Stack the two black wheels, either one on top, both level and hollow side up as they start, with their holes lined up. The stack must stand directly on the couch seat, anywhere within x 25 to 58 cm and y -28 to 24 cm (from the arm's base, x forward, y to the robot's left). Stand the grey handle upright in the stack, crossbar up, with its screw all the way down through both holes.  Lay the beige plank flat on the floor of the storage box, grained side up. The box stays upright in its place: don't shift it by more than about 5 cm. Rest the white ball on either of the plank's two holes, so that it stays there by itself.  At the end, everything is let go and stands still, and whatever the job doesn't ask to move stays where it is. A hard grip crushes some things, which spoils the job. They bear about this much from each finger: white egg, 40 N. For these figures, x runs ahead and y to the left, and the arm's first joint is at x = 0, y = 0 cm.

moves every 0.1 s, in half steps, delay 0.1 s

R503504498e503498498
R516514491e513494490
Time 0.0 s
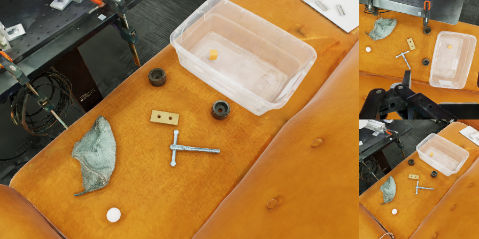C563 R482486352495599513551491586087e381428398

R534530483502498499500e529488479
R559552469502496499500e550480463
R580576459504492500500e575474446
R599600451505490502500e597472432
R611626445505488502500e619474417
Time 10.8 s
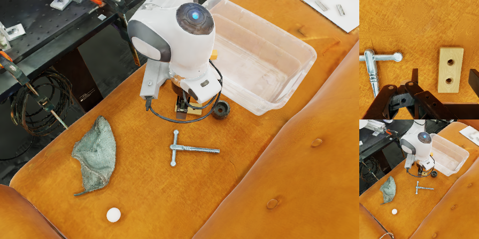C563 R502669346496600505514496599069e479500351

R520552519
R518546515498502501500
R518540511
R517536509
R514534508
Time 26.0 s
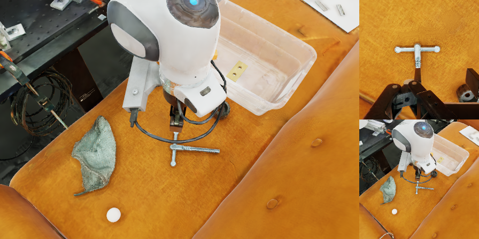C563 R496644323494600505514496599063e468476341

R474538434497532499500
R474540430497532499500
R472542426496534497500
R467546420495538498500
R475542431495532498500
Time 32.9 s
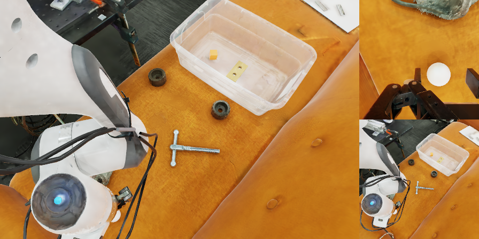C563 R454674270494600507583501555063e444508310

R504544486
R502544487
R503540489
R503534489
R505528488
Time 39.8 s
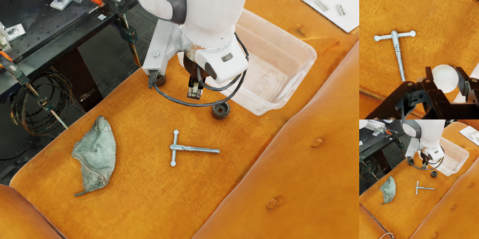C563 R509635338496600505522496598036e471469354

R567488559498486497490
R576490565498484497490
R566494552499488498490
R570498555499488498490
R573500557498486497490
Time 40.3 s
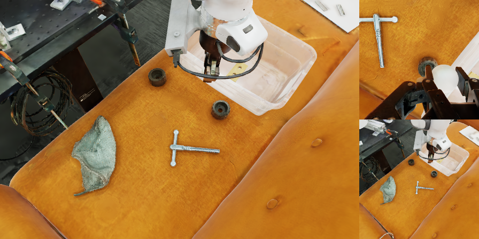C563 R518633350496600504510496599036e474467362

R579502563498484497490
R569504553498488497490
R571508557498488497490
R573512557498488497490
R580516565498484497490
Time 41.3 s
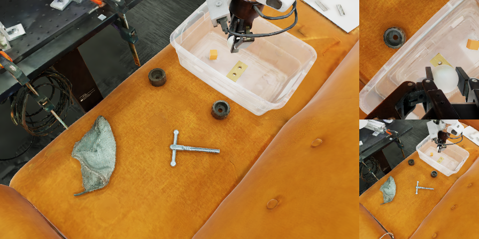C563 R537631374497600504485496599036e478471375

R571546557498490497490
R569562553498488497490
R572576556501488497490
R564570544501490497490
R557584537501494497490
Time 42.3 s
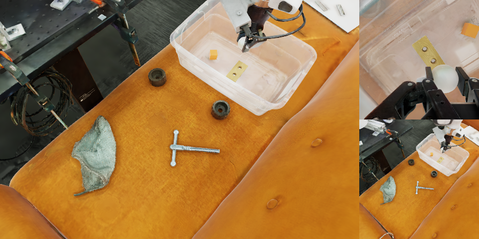C563 R547648387496600503472496596036e484490382

R538610515502496495490
R535600513502496495490
R533592514
R531582515
R531572515
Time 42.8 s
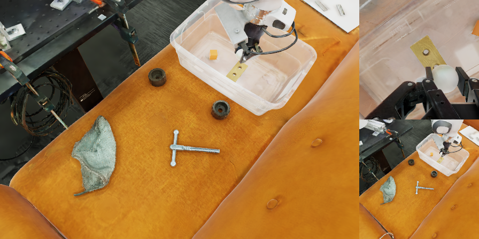C563 R549662388496600502470496595036e485504383

R528564514
R526556513
R524550514
R521540513
R520538512
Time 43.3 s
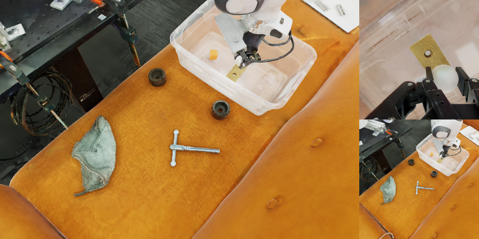C563 R550670388496600502469497595036e485512383

R519538513
R518540511
R516540512
R516534512
R516528512
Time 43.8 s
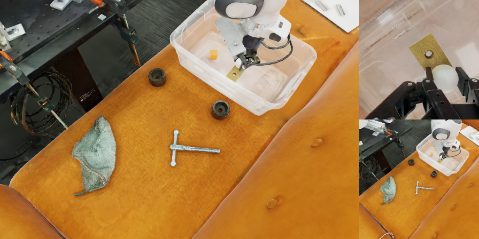C563 R551673388497600503469497595036e484516383

R516522512
R516520512
R515516510
R513512507
R511506503
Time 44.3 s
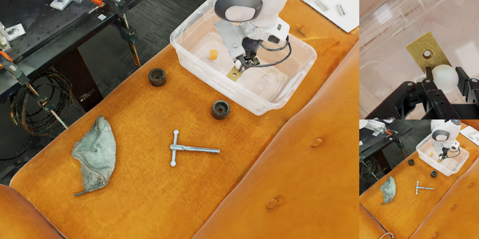C563 R551676390497600503469496595036e484519383

R509500500
hold
hold
hold
R496498500
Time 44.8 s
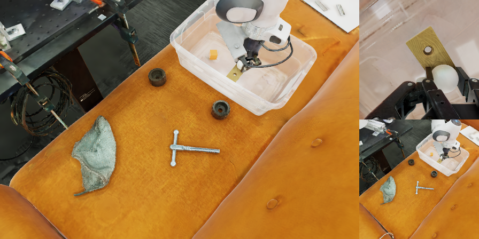C563 R553676390498600503469497595036e484521384

R496498500
R496498500
R496498500
R496498500
R496498500
R496498500
R496498500500498500527
R496498500500498500527
R497498499500498500527
R499496498500500500517
R503496498499500498509
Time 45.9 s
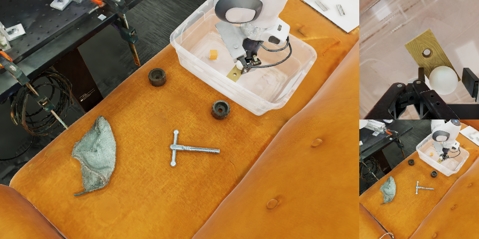C563 R552677390498600503469496595059e484521384

R503496498
R503496498
R503496498
R503496498
R503496498
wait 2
R496482497501502502500
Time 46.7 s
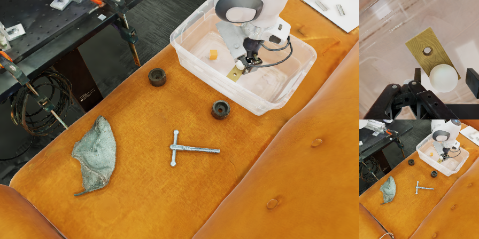C563 R553676390498600503468497595063e484520384

R495466498500504504500
R492424498502510508500
R486386496503516510500
R476354495504522516524
R463336495506528519524
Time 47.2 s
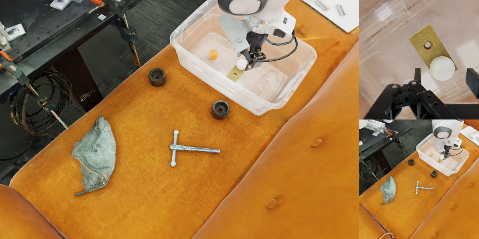C563 R554665389498600503472496596066e484509382

R435336491510534526521
R410344486512540530512
R391380481513542532500
R384414478512542530500
R391442481511538528500
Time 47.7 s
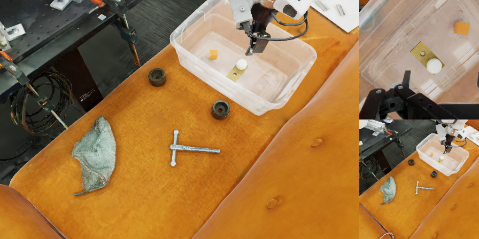C563 R545642385487599509490490599087e483487378

R394466484510536526500
R397478484511536524500
R403484486511536524500
R403486483511538524500
R408484483511538524500
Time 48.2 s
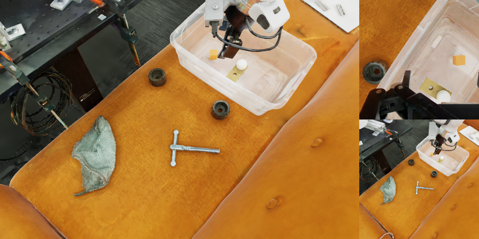C563 R526638378476596516511486598087e480477371

R412484483511538524500
R415484483513536523500
R415484483513538523500
R418484484512536521500
R418488484511538524500
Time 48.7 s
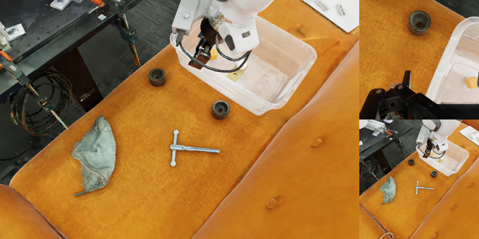C563 R508638371469591526532484593087e477474364

R419492486511540524500
R432496490510538522500
R438512491511540524500
R440526495512544525500
R462526498510536522500
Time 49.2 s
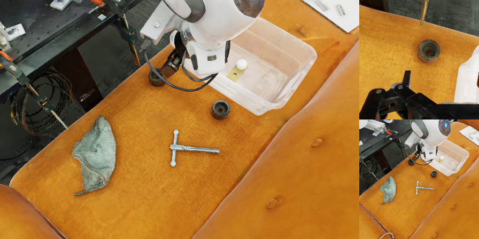C563 R491638367464585537553485584087e474474355

R471550505510538522500
R478570510512540525500
R493564513509534520500
R504582516510534522500
R515590519510536522500
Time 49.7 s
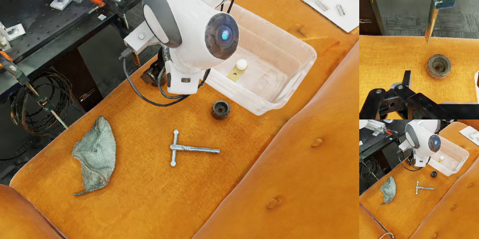C563 R481646367462579549571490570087e475482348

R519594521512536521500
R522576515509528516500
R522570515508524514500
R525560516507522512500
R528556517509522511500
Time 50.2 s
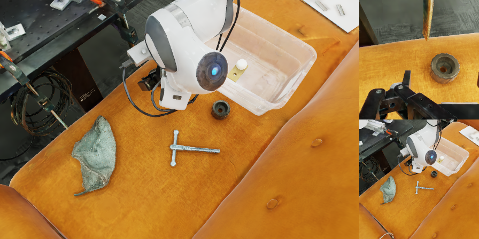C563 R480657369463574556580495560087e476495345

R527552515509522511500
R524546514508520509500
R523542512508518509500
R523532512507514508500
R523530512506514506500
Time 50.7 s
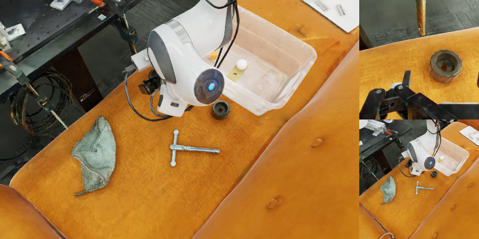C563 R481663370463572560584498554087e476502344

R523528512506514506500
R523530512508514507500
R521530513508514507500
R522526511507514505500
R522520511506512503500
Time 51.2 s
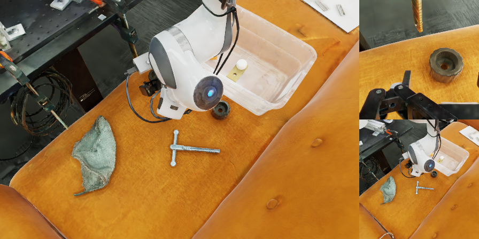C563 R481666370464570561586499552087e476505344

R522516511506510503500
R522512511506510503500
R523510512506508503500
R521512509504508503500
R518510504
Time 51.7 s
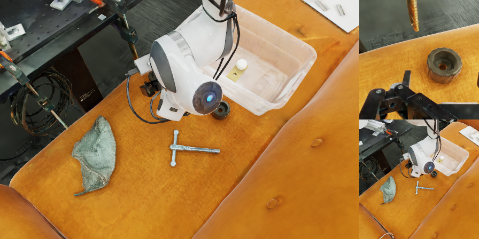C563 R482667372465569564587499549087e476507343

R512508500
R506502499
hold
hold
R497496499
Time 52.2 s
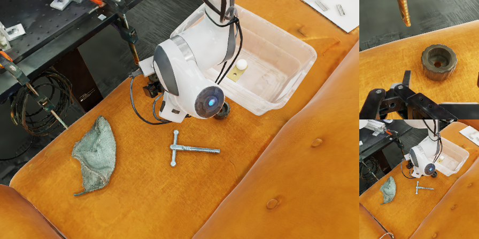C563 R484669372466568565588499547087e476510343

R497496499
R497496499
R497496499
R497496499
R497496499
R497496499
R495504507
R492510514
R487524526497498499500
R484536532
R482544533
R486542524494498497500
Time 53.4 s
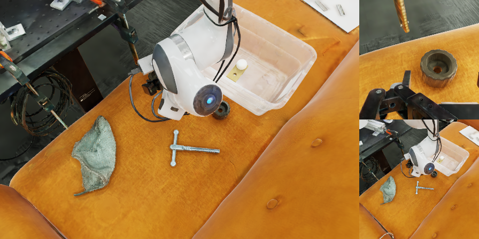C563 R482670376465567566588499547087e476511344

R487540519494498497500
R492536514493498495500
R495534512493498495500
R494534510493498495500
R494530510494498497500
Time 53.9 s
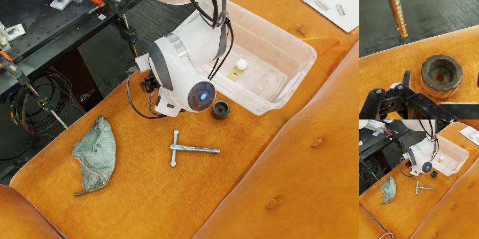C563 R480673379466568565588499547087e476514344

R493530508495498496500
R496532509495498496500
R497530506495498496500
R499528503495498496500
R502524499494498494500
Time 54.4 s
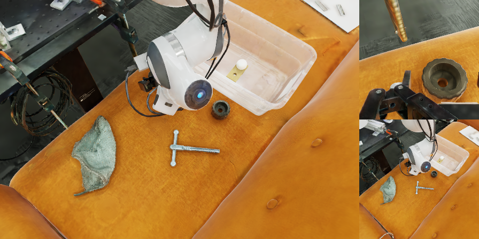C563 R479675381466567565588500547087e476515345

R505522497494498494500
R505522497494498494500
R503520498495496496500
R502518499495496496500
R502514499
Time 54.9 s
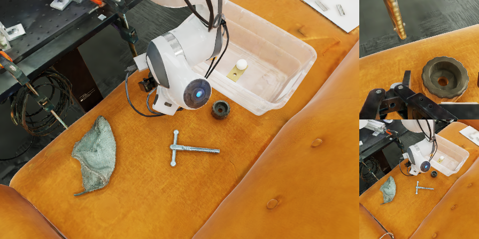C563 R479677381466569564588500547087e476516345

R502510499
R501504497
R500500496
R500498496
R498498497
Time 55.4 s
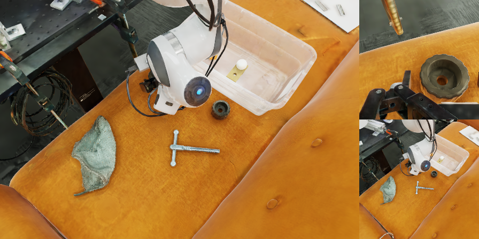C563 R479678382466570563588499548087e476517347

R498498497
hold
hold
hold
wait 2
R498496501503500501460
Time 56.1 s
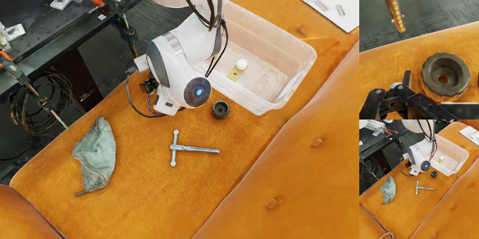C563 R479679381466570563588499548087e476517347

R498496501503500501460
R498496501503500501460
R498496501503500501468
R498496501503500501477
R501496502503500501482
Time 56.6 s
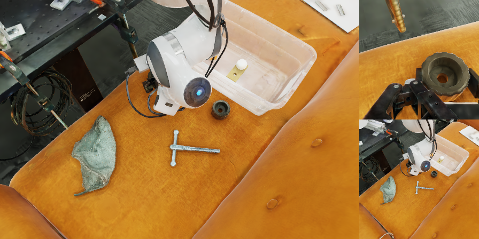C563 R479679381466570563588499548060e476517346

R501498502501500502482
R502498499500502500482
hold
hold
hold
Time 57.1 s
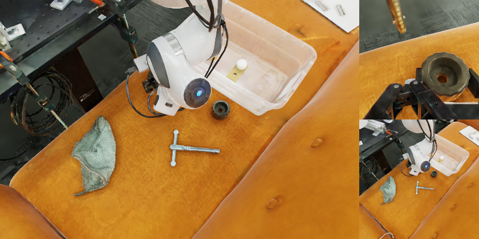C563 R479678381466570563588499548060e476517346

hold
R504484495
R509470488
R525446463501510502490
R537422440502520503490
R544434427504536507490
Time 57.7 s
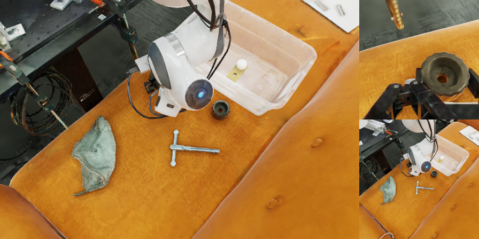C563 R482676378468570564589498546060e476516345

R543452425505548509490
R540476432506554510490
R539496439508556509490
R546508442509556511490
R552516446509556511490
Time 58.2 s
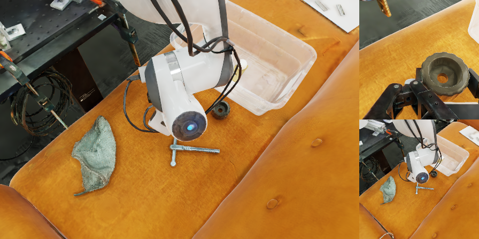C563 R490669364486567573598500519060e470511334

R555522446509556511490
R556524448508556509490
R543522467505542509490
R539522471505538509490
R536520475505534509490
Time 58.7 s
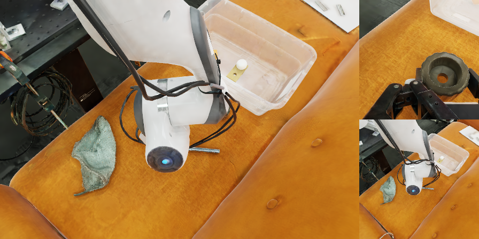C563 R498670353507564576599503488060e463515326

R536520478507532508490
R526526485506524506490
R517530493505516504490
R512534500503510505490
R509534504503506505490
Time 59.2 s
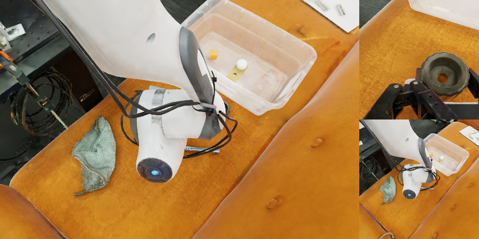C563 R502673349517563576597505475060e460519324

R508532507503506505490
R507526505502504503490
R506526506500504504490
R506526506
R505520504
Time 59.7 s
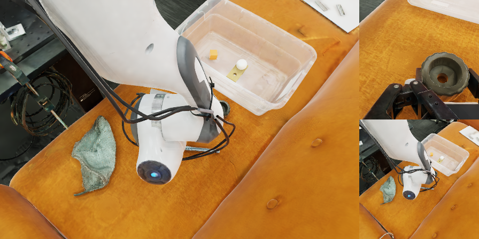C563 R502676349518562576596505473060e459523325

R505518504
R505514504
R505512504
R505512504
R505510504
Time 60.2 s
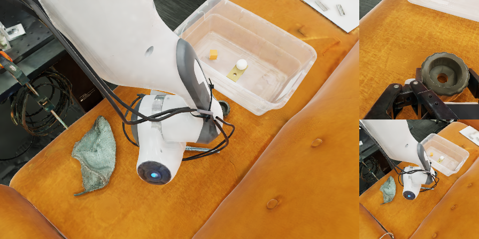C563 R502677349518562576596506473060e459524325

R502510503
R499508503
R498506501
hold
hold
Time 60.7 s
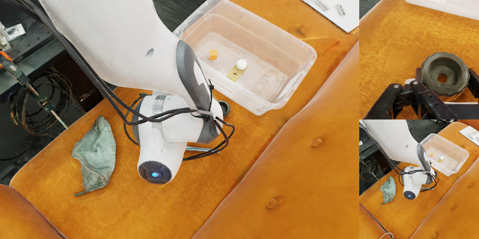C563 R503679350518562576595507471060e459526325

hold
hold
hold
hold
R497500499500500500527
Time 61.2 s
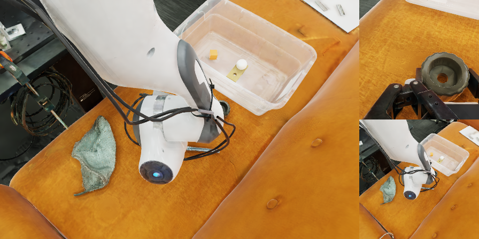C563 R503679350518562576596507472060e459526325

R497500499500500500527
R497500499500500500527
R499500498500500500518
R499500498500500500509
hold
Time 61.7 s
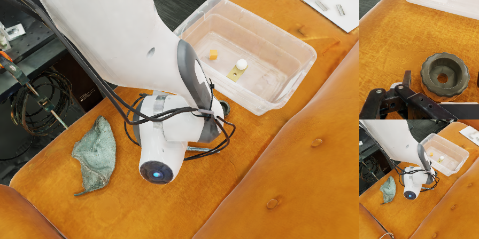C563 R503679350517562576596507472087e459525325

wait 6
R499484498
R500468496
R516432488493504504500
R534400483483510507500
R560408485472516511500
R578426493465520515500
R555450508471514514500
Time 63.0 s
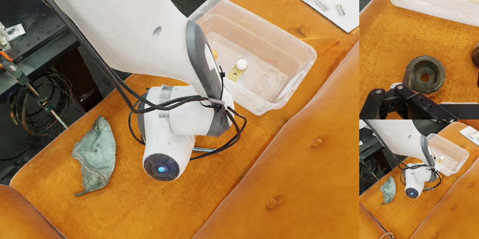C563 R510671344520569569594507466087e462517325

R549474514472514516500
R543488511472514516500
R543494503473516513500
R530492504482512508500
R527490503483512507500
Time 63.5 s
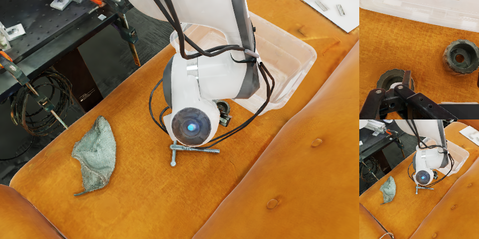C563 R521669345519582554590508457087e470509333

R525490500485510506500
R524490498485510506500
R525490500487510505500
R523490501489508504500
R521492500490508503500
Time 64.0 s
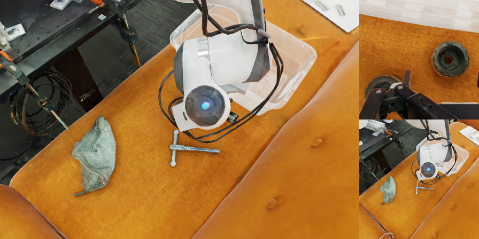C563 R526669344518587546587507452087e473508338

R517492497490506503500
R518494495490506503500
R516494496490506503500
R511494496492504502500
R506494499494504501500
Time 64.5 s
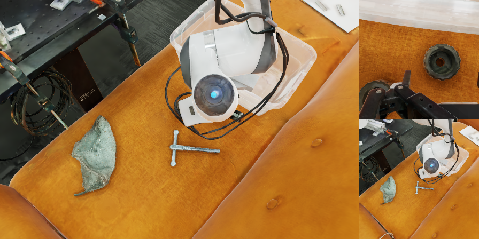C563 R530669344518589541586506449087e475508341

R502494499
R499494498
R497494499
R497494499
R498494501
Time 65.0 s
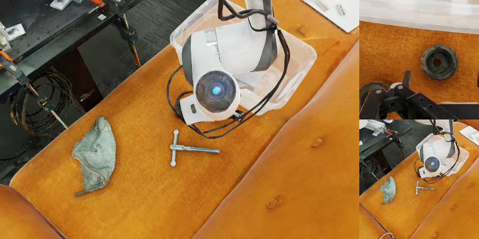C563 R530669344518590539585506447087e475508343

R498494501
R497494502
R497494502
R494496501
R494498501
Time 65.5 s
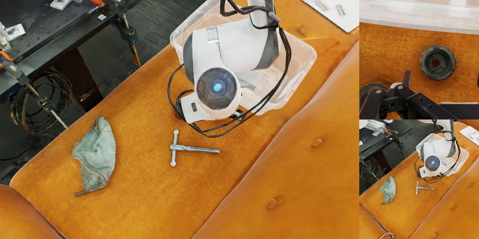C563 R531669344518590538585505447087e476507343

R496498500
hold
hold
hold
hold
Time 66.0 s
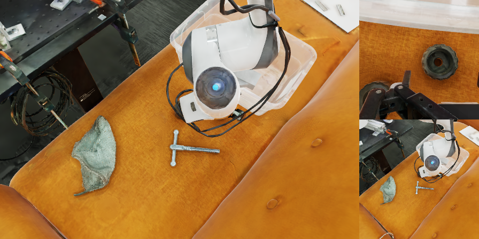C563 R530668344518591539585505448087e476507344

R504516507
R508532514
R511544519502500499500
R514554522
R521558521
R523556517
R523550512
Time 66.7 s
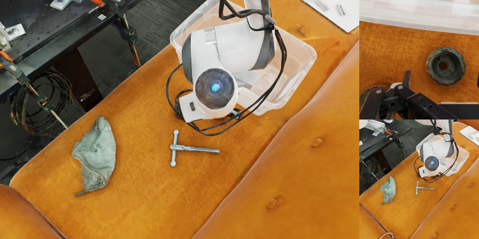C563 R529672347517590539586506449087e476510345

R522544511
R523540508
R523540508
R521540509
R518536508
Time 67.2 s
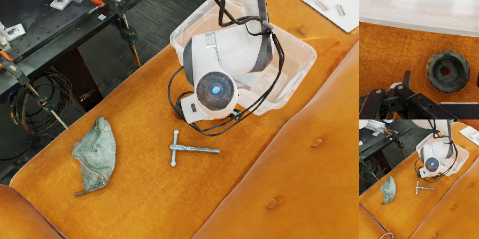C563 R531677348517590539586505449087e476515346

R517532506
R516526505
R515522503
R515520503
R514520504
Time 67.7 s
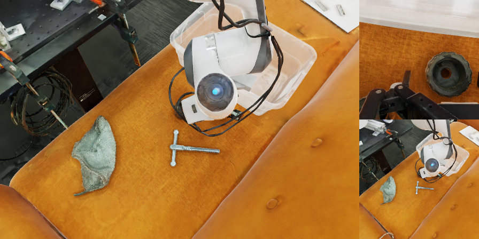C563 R531678349518590539586505449087e476517347

R511520503
R507516501
R504510500
R503504498
hold
